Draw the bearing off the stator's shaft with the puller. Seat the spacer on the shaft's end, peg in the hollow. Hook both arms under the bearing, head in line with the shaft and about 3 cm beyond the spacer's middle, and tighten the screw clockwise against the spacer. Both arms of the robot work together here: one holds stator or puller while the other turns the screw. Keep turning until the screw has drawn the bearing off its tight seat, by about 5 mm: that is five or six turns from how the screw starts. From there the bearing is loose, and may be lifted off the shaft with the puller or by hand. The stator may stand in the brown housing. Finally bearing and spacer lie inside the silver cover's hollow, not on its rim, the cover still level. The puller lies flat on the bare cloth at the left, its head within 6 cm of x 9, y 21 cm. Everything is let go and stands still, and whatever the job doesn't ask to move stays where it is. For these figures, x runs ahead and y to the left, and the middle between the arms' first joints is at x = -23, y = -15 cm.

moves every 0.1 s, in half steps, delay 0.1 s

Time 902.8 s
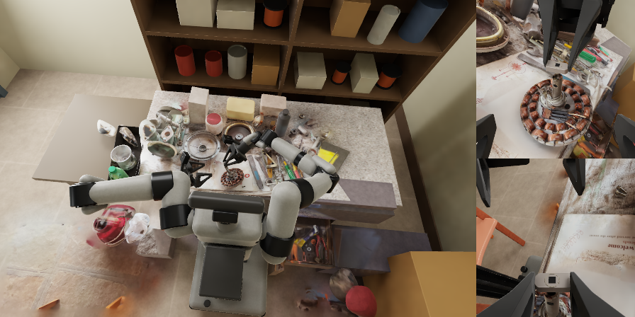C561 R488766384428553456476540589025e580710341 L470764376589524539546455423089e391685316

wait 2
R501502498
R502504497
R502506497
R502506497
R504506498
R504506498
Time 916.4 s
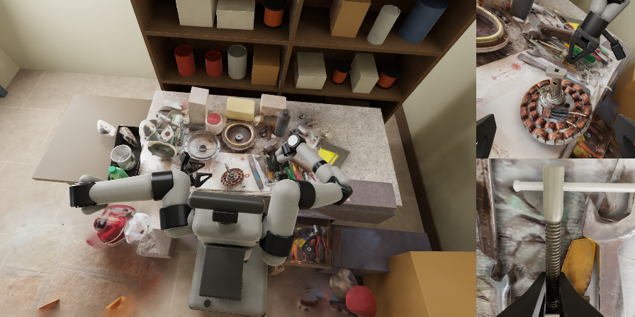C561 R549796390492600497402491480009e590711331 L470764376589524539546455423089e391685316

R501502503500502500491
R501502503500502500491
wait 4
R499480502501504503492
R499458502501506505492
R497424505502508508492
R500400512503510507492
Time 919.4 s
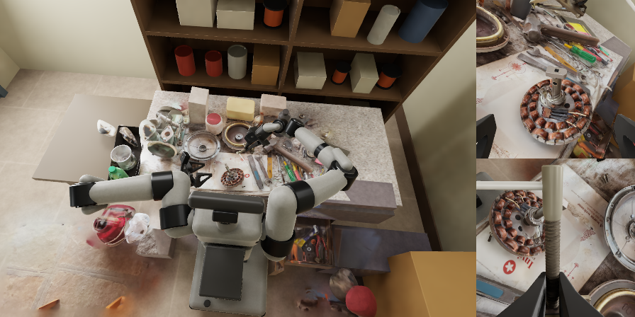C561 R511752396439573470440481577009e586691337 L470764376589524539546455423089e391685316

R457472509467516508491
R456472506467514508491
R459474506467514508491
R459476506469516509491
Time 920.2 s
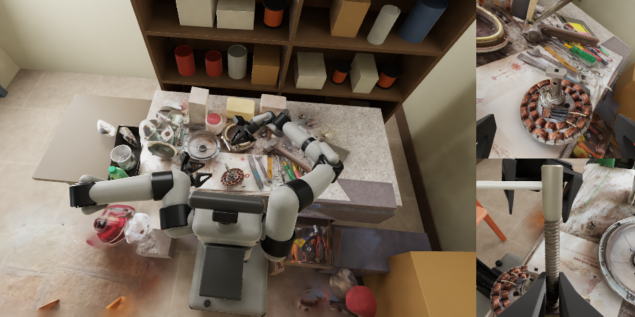C561 R495745398424546454457517589009e578696345 L470764376589524539546455423089e391685316

R472490497478502510491
R477492495480500506491e481504512
R476492497476502509491e478504513
R474494493477500507491
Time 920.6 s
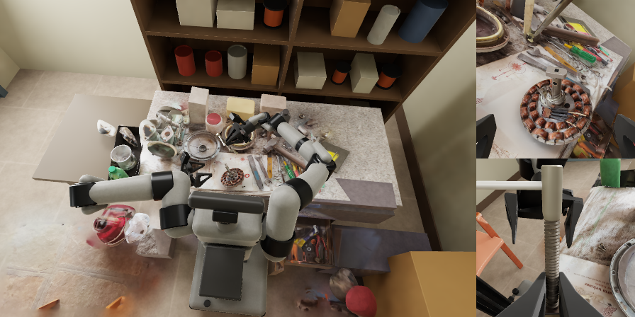C561 R489744398420532449458530586009e574700348 L470764376589524539546455423089e391685316

R483492494488498504491
R488494497488500504491
R488494497485502505491
R484494495484502507491
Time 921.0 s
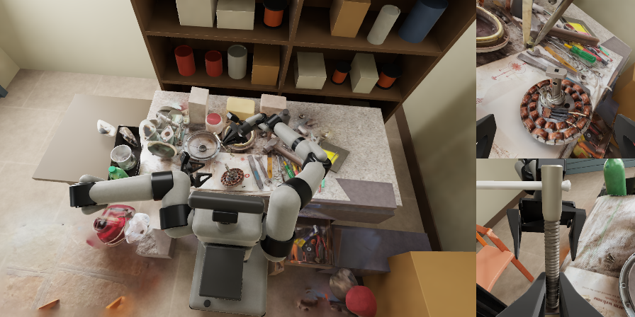C561 R486744397419525447457537582009e571701350 L470764376589524539546455423089e391685316

R482492496484500507491
R483492497482500506491
R489492498490500505491
R496492500
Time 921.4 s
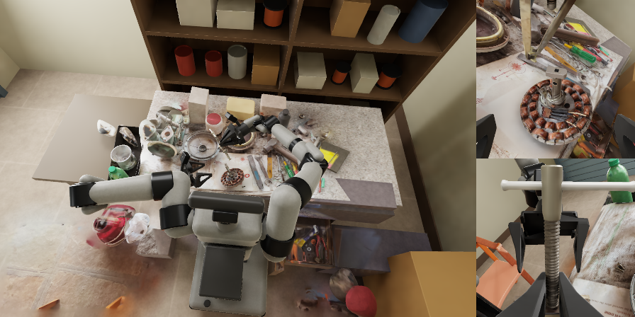C561 R483744396418517446457544579009e569703351 L470764376589524539546455423089e391685316

R499492502
R499492502
R498492499
R500492500
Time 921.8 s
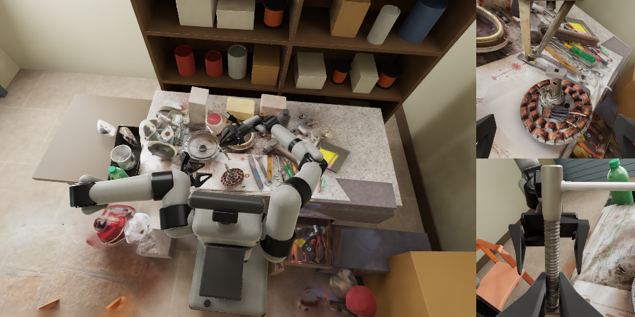C561 R482744396418516446457544579009e569704351 L470764376589524539546455423089e391685316

R500494500
R500496500
hold
hold
L505488510502498497460
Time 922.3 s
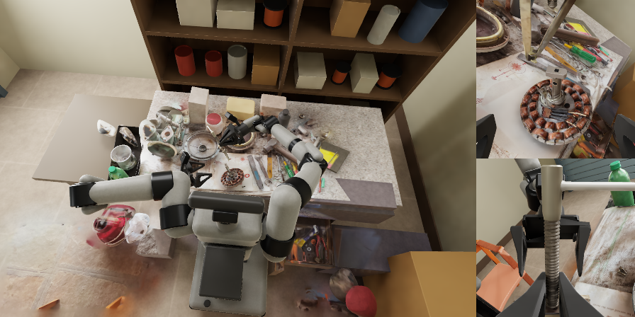C561 R482743396418515445456544578009e569703351 L470764376589524539546455423089e391685316

L514476520505496491460
L517464529507496488460
L520458536510496487460
L522456537510494487468
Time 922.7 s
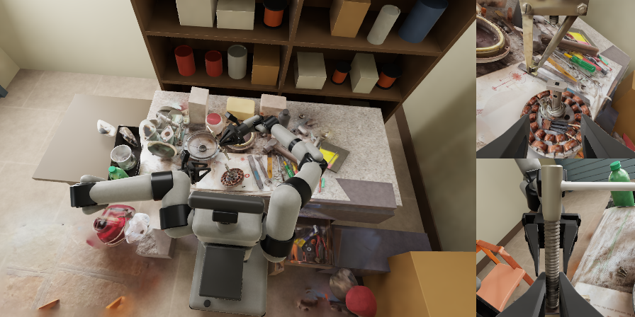C561 R482743396418515445456544578009e569703351 L472761380589519541546455423030e391686316

L523456535508494486485
L514472523507496492500
L504486512504500498505
L502494504500500500505
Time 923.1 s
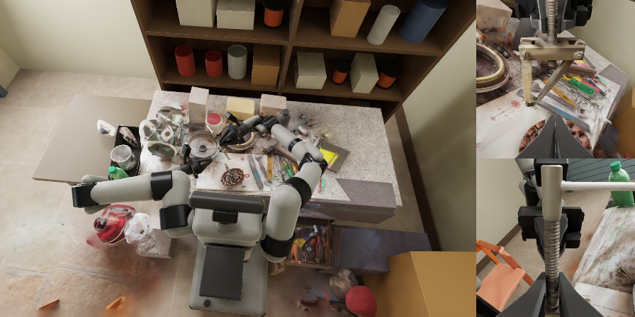C561 R482743396418515445456544578009e569703351 L475755384589512545545455423000e391688317

L502494504502500501505
L502494504503500499505
L500496504503500499505
L501496503500500500505
L501496503500500500505
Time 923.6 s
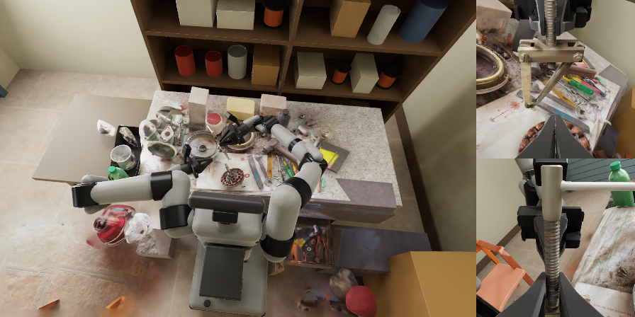C561 R482743396418515445456544578009e569703351 L475754385589512545545455423000e391688317

L499498502500500500505
L500500500500500500505
L500500500500500500505
L508504507
L516506517
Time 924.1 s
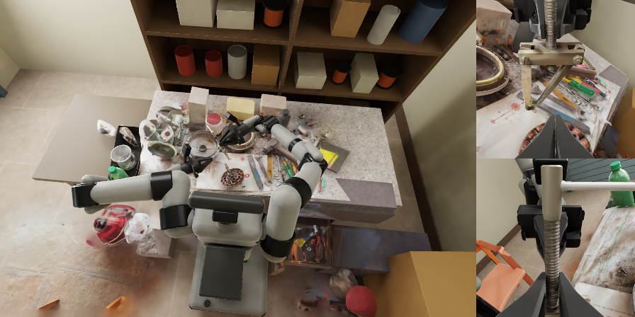C561 R482743396418515445456544578009e569703351 L476754385589511545545455422000e391688317

L524508519
L519508519
L519508519
L519508519
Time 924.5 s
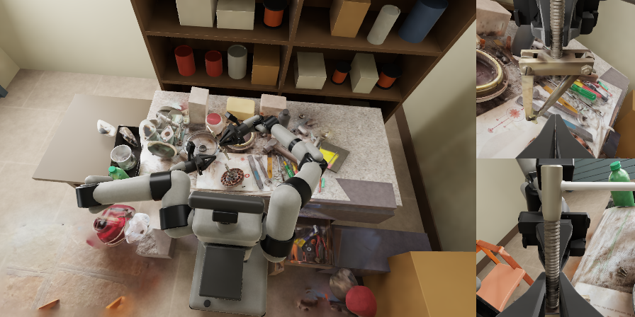C561 R482743396418515445456544578009e569703351 L480755389589511545544455423000e391693319

L522508518
L524508519
L523508521
L513504513
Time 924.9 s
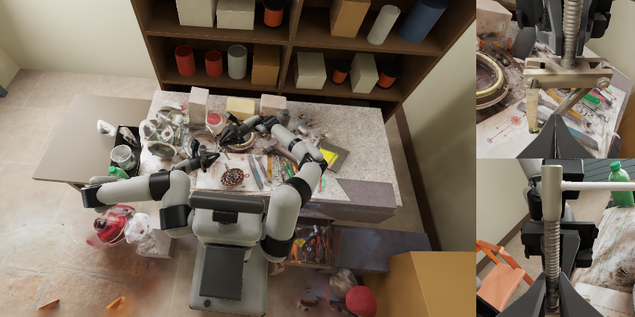C561 R482743396418515445456544578009e569703351 L484757393589511545544454423000e392698321

L515504509
L521506512
L525504513e511518516
L515502509e508506514
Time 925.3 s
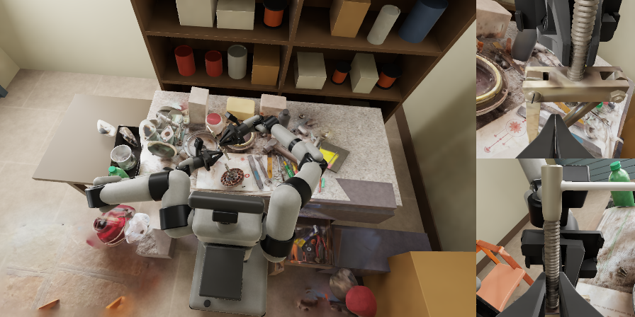C561 R482743396418515445456544578009e569703351 L487757395589511545544454423000e393702322

L516500500
L518502494
L522506487
L516506489
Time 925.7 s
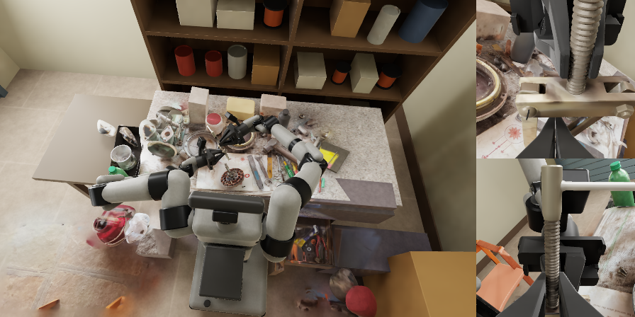C561 R482743396418515445456544578009e569703351 L490757396589511545545456423000e394704324

L516506486
L513506482
L515506479
L515506479
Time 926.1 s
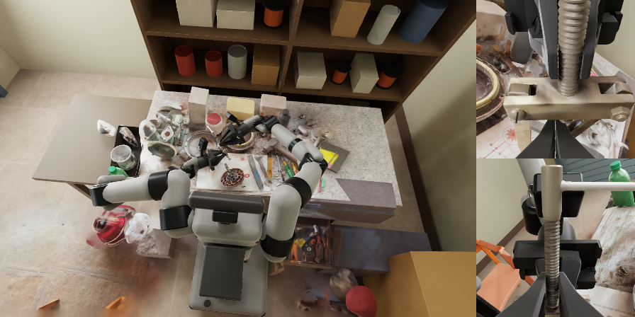C561 R483743396418515445456544578009e569703351 L492757395588511546546456423000e394705324

L515508479
L515508479
L514506481
L513506482
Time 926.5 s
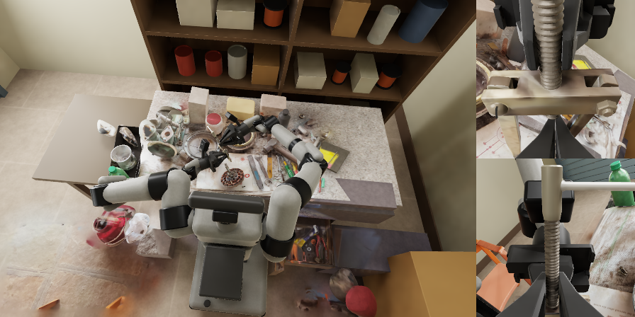C561 R483743396418515445456544578009e569703351 L493758393588512546546456423000e394705324

L513508482
L514508481
L512506479
L512506479
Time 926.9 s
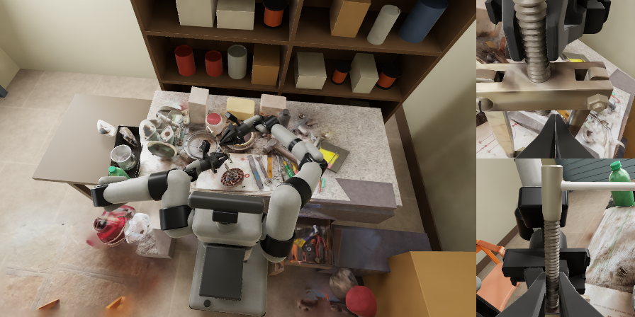C561 R483743396418515445456544578009e569703351 L494758392588512546546456423000e395706324

L511506481
L513508482
L514506481
L514506481
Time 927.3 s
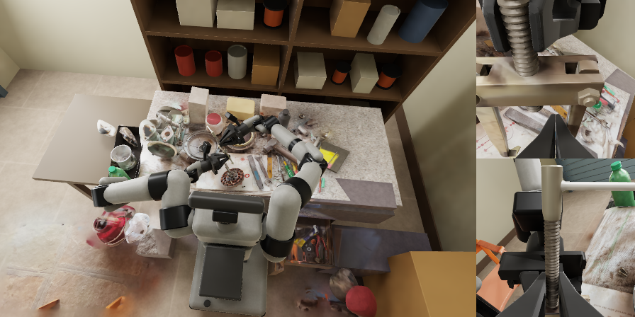C561 R483743396418515445456544578009e569703351 L495759391588512546546456423000e395706324

L511506481
L509504485e504498505
L508504486e504496505
L507500492
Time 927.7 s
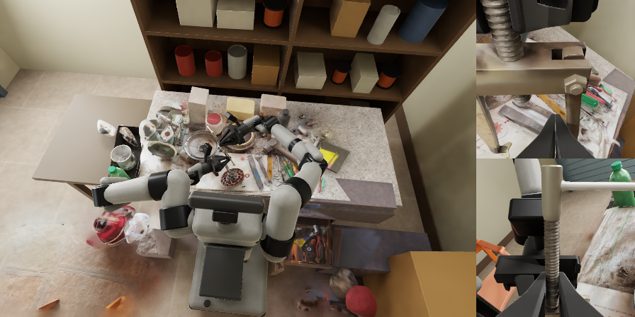C561 R483743396418515445456544578009e569704351 L496759389588512546546455423000e395707324

L505498496
L504500498
L504500498
L502500497
